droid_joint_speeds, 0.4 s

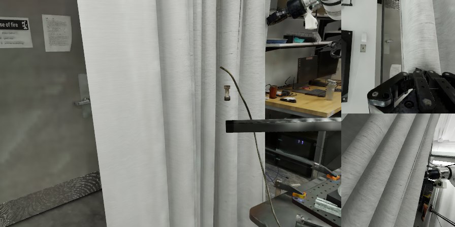R joints 26 -54 -30 -150 10 157 -38, 485 -19 579, 79 38 -48, -43 90 1, 6. Camera -302 865 548, 83 -47 -30, -50 -87 0

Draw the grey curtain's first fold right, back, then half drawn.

[-0.09, 0.10, -0.14, 0.11, -0.03, 0.02, -0.03, 1.00]
